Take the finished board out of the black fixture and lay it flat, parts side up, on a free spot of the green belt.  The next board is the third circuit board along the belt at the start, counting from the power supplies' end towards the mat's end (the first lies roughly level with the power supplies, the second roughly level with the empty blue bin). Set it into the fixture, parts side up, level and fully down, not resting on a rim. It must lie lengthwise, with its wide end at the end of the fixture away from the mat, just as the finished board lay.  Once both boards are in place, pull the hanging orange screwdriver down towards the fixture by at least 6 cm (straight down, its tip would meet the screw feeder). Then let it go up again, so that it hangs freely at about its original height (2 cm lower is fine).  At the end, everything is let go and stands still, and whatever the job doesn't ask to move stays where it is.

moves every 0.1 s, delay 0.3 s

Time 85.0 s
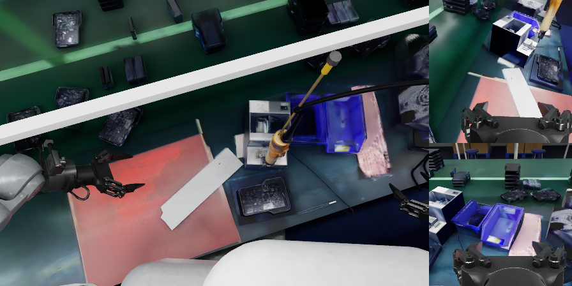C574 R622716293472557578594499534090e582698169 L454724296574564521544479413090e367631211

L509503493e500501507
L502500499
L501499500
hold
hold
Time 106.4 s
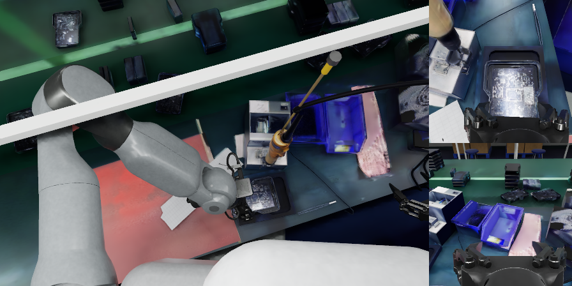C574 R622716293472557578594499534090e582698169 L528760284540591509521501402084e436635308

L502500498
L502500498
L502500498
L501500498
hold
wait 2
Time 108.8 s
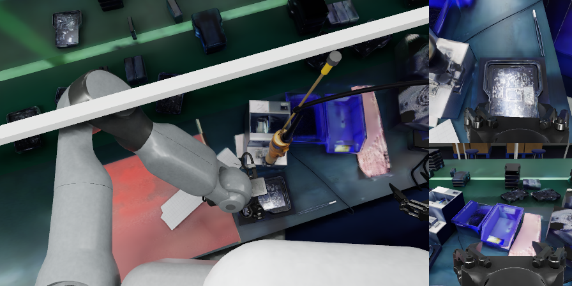C574 R622716293472557578594499534090e582698169 L537764285540591509521500402084e444640309

L499502500
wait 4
R495497505501498499500e505499500
R482489519503491498500e518494502
R461479534505483496500e538488504
R441474542507476496500e553480507
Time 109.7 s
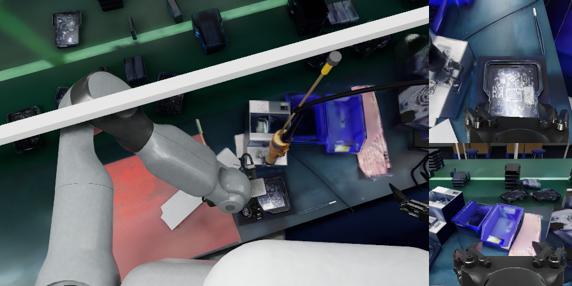C574 R622716294472557578594499534090e584697170 L537766285540591509520500402084e445641309

R420474540507470497500e564472512
R406480530505468498500e570464518
R399487515502467500500e569458523
R400496497499469502500e565454528
R413503484496474503500e555453529
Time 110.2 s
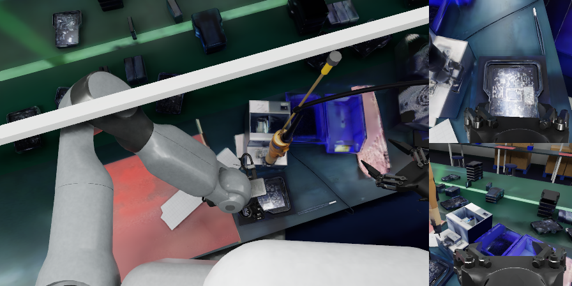C574 R595705311448549570577491564090e603689173 L537766285540591509520500402084e445641309

R428507476494479504500e545457527
R448509476494484503500e533465524
R469508482495490501500e520477516
R487505491497496500500e508490507
R496501497
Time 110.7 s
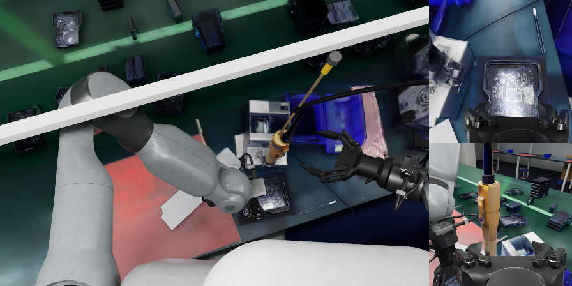C574 R552702308420545540543496590090e629670185 L537766285540591509520500402084e445641309

hold
hold
hold
R490505503500500500473 L499501500500501500514
R480509507500500500473 L499501500500501500507
R474510508500499500481 L499493500500500500505
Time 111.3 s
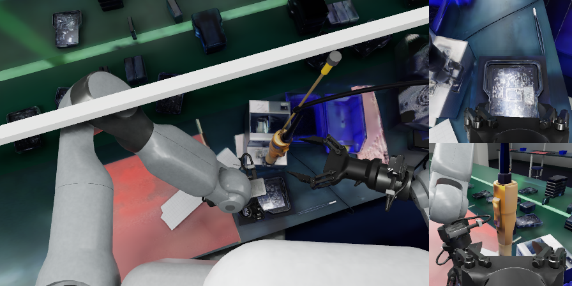C574 R547704304417545534538500593090e633666189 L537766285540591509520500402084e445641309

R473510509501499500495 L499485501
R478509508501499500485 L493478500500500498500
R483506506500499500486 L486478499500500496500
R492503504500499500460 L478481496501500495500
R498500502501500500466 L474483493501500495500
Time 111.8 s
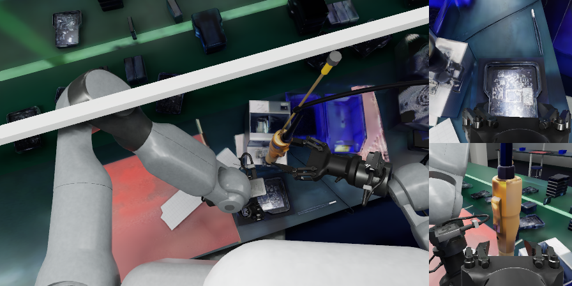C574 R537709308417545534538500592062e635667195 L536763285541591508520500402088e443639309

R501500502501500499476 L473483492500500495500
R501500501500500500488 L474483493500500494500
R501500501500500500488 L474483494501500494500
R501500500500500500488 L473484493501500495500
R500504490 L474483493501500495500
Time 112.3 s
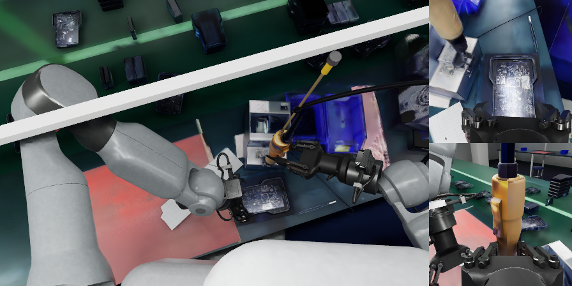C574 R534710309417545534538500593031e635668198 L525754284549587510520500402089e427632306

R499508480 L474483493500500494500
R498515472 L484490495500500496500
R499520470 L494497498
R500523476 L501498499
R500523482
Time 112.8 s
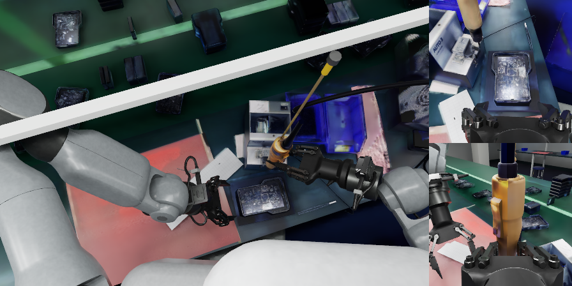C574 R534711304417545534537499593031e634667194 L513746281557581512520500402089e411625299

R500520487
R500514491
R500512494
R500512496
R500513495
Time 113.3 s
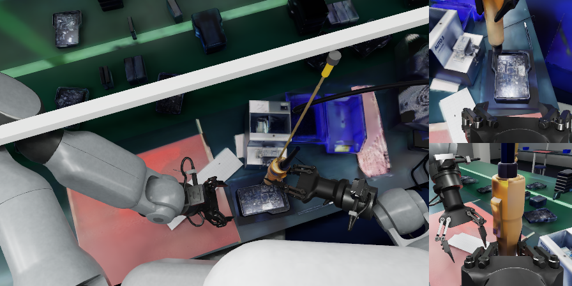C574 R534720296417545534537499593031e632666186 L512746280558581512520500402089e409625298

R500511496
R501509497
R501509497
R500508497
R500508497
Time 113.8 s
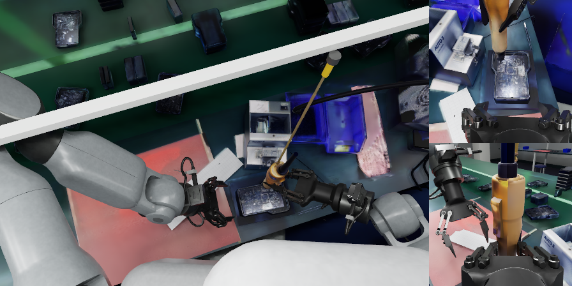C574 R534724294417545534537499593031e631667185 L512746280558581512520500402089e409625298

R500507497
R501506498
R501504499
R501503499
R500503499
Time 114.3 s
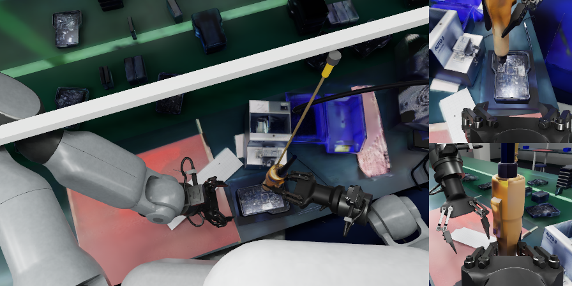C574 R534727293417545534537499593031e630667184 L512746280558581512520500402089e409625298

R500503499
R500503499
hold
hold
hold
hold
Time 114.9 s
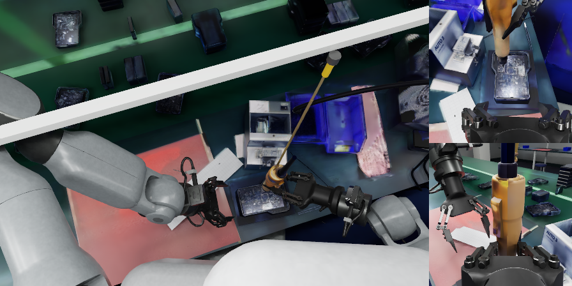C574 R534728293417545534537500593031e630668184 L512746280558581512520500402089e409625298

R501490502
R501479505
R499469509
R499467511
R499468517
R499470523
R500476528
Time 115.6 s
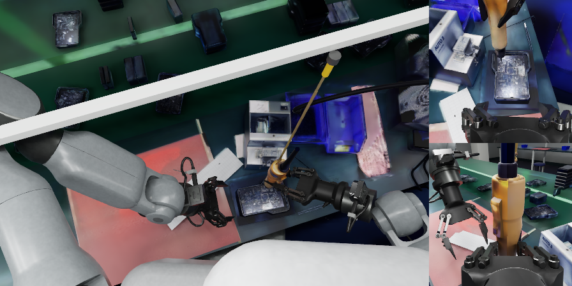C574 R534721295418546534538501592031e631667186 L512746280558581512520500402089e409625298

R500480530
R500488522
R499492514
R499496505501500500519
R499497502501500500519
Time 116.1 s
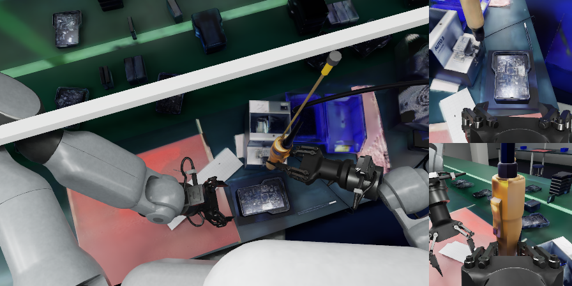C574 R534711307418546534538501593031e635667196 L512746280558581512520500402089e409625298

R499497501500500500516
R499497500500499500505
R499496500
R499497500
R499498501
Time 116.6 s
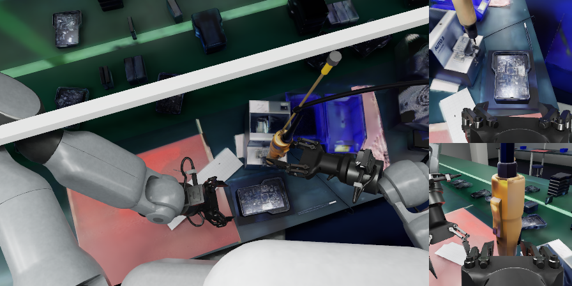C574 R534710309418546534538500593049e635668199 L512746280558581512520500402089e409625298

R506494498501500500512
R513490494500500500512
R518488491500500500523
R520488491500500500517
R521487491500501500525
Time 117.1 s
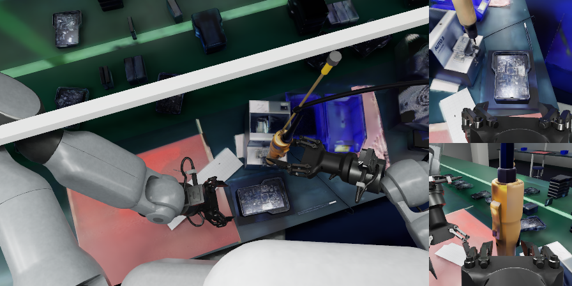C574 R536708309417545534537499593055e636667198 L512746280558581512520500402089e409625298

R521487491500501500518
R513492494499501500511
R505498499
hold
hold
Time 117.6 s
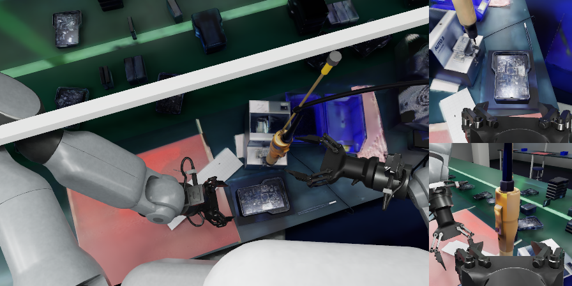C574 R545701304418546534537499593088e635664190 L512746280558581512520500402089e409625298

hold
hold
hold
hold
hold
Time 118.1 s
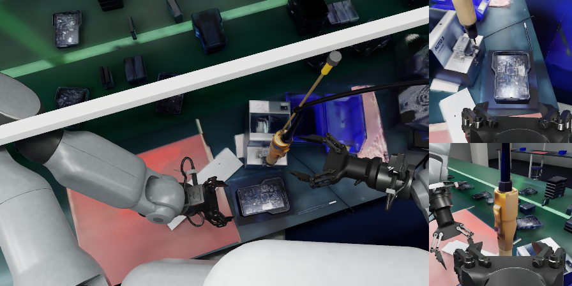C574 R546701304418546534538500593089e634664189 L512746280558581512520500402089e409625298

hold
hold
hold
hold
hold
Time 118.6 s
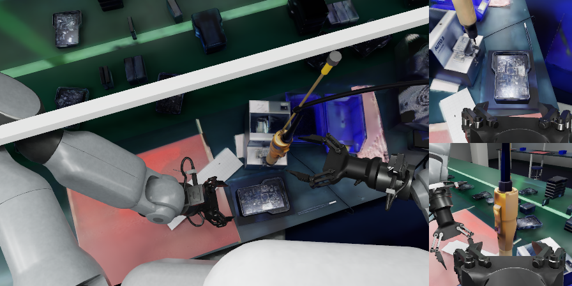C574 R546701304418546534538500593089e634664189 L512746280558581512520500402089e409625298

hold
hold
hold
hold
hold
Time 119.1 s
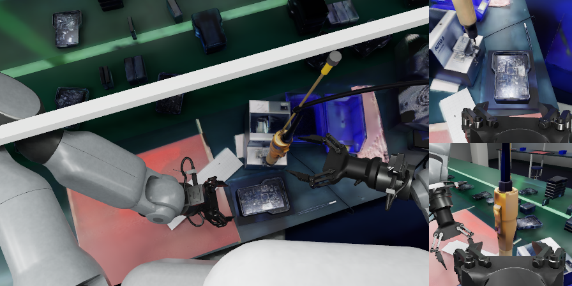C574 R546701304418546534538500593089e634664189 L512746280558581512520500402089e409625298

done
